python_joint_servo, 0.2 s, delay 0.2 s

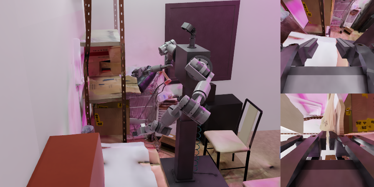R joints 67 -51 -56 -61 144 96 -16, 341 -546 390, 43 90 -1, -1 0 -100, 6. L joints 50 19 5 -108 -18 -15 -28, 358 294 220, 14 -79 -60, -98 -18 0, 49. Camera 514 1774 1060, -10 -93 -34, -99 11 0
right.servo_j([1.167, -0.896, -0.983, -1.060, 2.512, 1.671, -0.288])
right.gripper.move(0.006)
left.servo_j([0.870, 0.330, 0.089, -1.891, -0.321, -0.261, -0.496])
left.gripper.move(0.049)

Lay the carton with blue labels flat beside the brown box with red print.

right.servo_j([1.167, -0.896, -0.983, -1.061, 2.512, 1.671, -0.295])
right.gripper.move(0.028)
left.servo_j([0.874, 0.330, 0.081, -1.891, -0.325, -0.260, -0.491])
left.gripper.move(0.050)
